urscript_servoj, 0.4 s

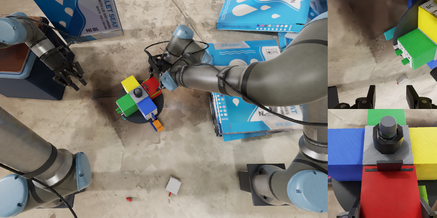R joints -45 -134 -92 -39 122 -79, 481 49 169, -32 46 -83, 82 58 0, 73. L joints -70 -113 -104 -97 73 15, 427 380 261, -49 -51 -70, 32 -86 40, 45. Camera 75 7 945, 33 -1 -94, -1 -100 1
servoj([-0.7846, -2.3398, -1.6062, -0.6754, 2.1284, -1.3825]) # right
rq_move(42) # right
servoj([-1.2152, -1.9755, -1.8151, -1.6844, 1.2820, 0.2702]) # left
rq_move(124) # left

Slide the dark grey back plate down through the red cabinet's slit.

servoj([-0.7789, -2.3400, -1.6080, -0.6709, 2.1280, -1.3760]) # right
rq_move(161) # right
rq_move(123) # left
